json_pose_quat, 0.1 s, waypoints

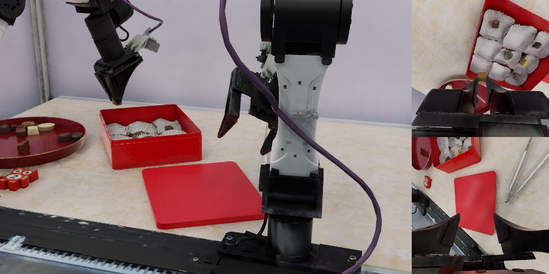R 235 -182 113, 40 62 -68, 45 -78 -44, 86. L 457 185 108, 29 -24 -93, -60 -80 2, 20. Camera -683 -397 435, 90 28 -32, 30 -95 0
{"right": {"position": [0.235, -0.182, 0.113], "rotation": [0.293, -0.902, -0.159, -0.273], "gripper": 0.086}, "left": {"position": [0.457, 0.185, 0.108], "rotation": [0.071, 0.931, -0.310, 0.179], "gripper": 0.020}}

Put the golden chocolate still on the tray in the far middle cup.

{"right": {"position": [0.235, -0.182, 0.114], "rotation": [0.292, -0.903, -0.160, -0.273]}, "left": {"position": [0.479, 0.149, 0.114], "rotation": [0.068, 0.925, -0.320, 0.192], "gripper": 0.003}}
